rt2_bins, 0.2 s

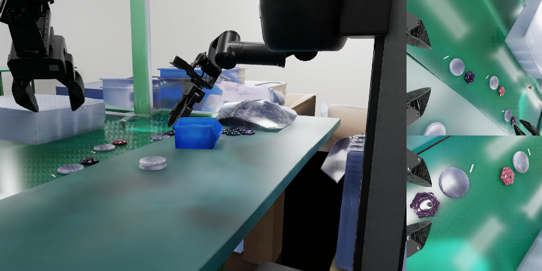R 499 -218 5, 37 44 -82, 77 -64 0, 53. L 388 372 152, 45 -54 -71, -77 -64 0, 60. Camera -196 867 257, 45 -86 -22, -88 -47 0

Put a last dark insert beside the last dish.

0 128 128 128 128 128 128 106 128 128 128 128 128 128 89
